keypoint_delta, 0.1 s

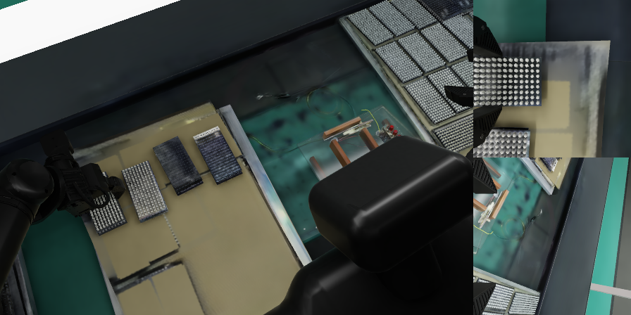R 441 738 547, -65 60 47, 60 2 80, 108. L -312 943 341, -7 99 13, 89 0 45, 67. Camera 1000, 0 90 43, 100 0 0

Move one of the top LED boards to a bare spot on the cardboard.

L502480498489499495512499506
